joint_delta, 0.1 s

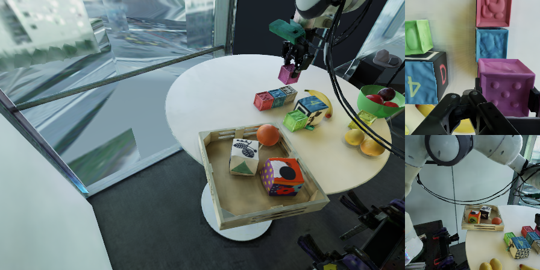R joints -22 43 6 -76 -6 119 90, 706 -227 143, 0 -1 -100, 97 -25 0, 50. Camera 323 445 518, 57 -39 -72, -56 -83 0

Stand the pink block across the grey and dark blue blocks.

R495505507507502497498460
